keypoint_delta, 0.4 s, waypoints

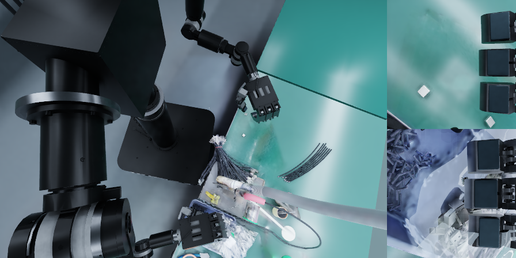R 73 902 -128, 22 96 -18, -88 27 39, 16, tips -112 -72 125, -91 -90 122, -68 -108 122, -46 -126 115. L 275 816 358, 2 99 12, 84 5 -55, 31, tips -112 68 129, -101 102 127, -78 123 128, -54 140 120. Base. Camera 920, 0 95 32, 100 0 0

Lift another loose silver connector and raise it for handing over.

R511500502496502501504500497t500500500i501501500r500501500 L500500500496500502504500498t500501500i500500500m500499500r500500500 B500500500
